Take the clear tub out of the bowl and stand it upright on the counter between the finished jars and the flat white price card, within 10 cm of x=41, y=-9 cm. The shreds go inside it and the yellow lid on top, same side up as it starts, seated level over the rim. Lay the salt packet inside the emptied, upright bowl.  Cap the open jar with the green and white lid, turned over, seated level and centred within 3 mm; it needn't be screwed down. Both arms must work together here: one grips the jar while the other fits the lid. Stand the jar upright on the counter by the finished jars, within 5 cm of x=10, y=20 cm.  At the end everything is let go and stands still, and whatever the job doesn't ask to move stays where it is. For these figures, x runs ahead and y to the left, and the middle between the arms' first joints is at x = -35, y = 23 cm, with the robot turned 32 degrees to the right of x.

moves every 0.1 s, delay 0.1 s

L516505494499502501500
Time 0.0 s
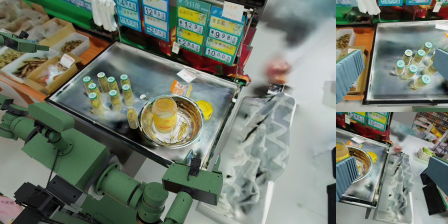C554 R529654318544538581589471466086e541675209 L340654466536563569588502452086e241641400

L532510488498504501500
L546516483497506502494
L554519481497508503494
L557521480497508503494
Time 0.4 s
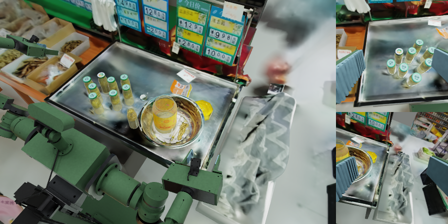C554 R529654318544538581589471466086e542675209 L355658460539565565584503446082e248630397

L558521479497508503500
L558521478497508503495
L558521478496508503500
L558521479496508503494
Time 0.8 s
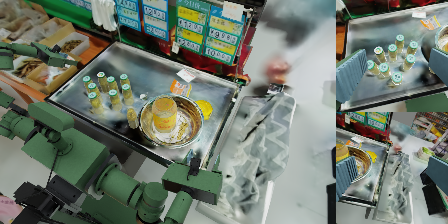C554 R529654318544538581589471466086e542675209 L380667451544570556577503436075e267613396

L558521479497508503495
L558521479497508504494
L558521479496508504495
L559521479496508503494
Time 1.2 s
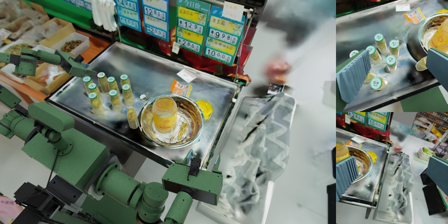C554 R529654318544538581589471466086e542675209 L406675441547575547568503427068e291601398

L558521478497508503500
L557521479497507503495
L559521479497507503500
L557521479497508503494
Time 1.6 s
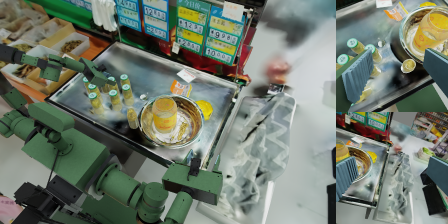C554 R529654318544538581589471466086e542675209 L431683432549579538559503419062e317597402

L557521478496508503495
L558521478496508503494
L558521479497508503495
L558521479497508503494
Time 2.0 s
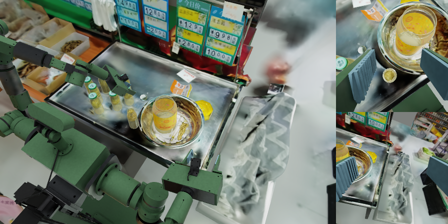C554 R529654318544538581589471466086e542675209 L456691422550582528548501412054e343601407

L558521478496508503500
L557521479496507503495
L555521479497507503500
L544517483497506502500
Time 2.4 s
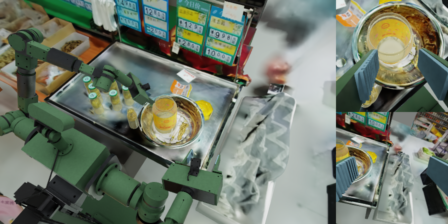C554 R529654318544538581589471466086e542675209 L481699413549585518538498407048e366612412

L534513487498504502500
L517506494
L504503498e504505505
L500499502e498502505
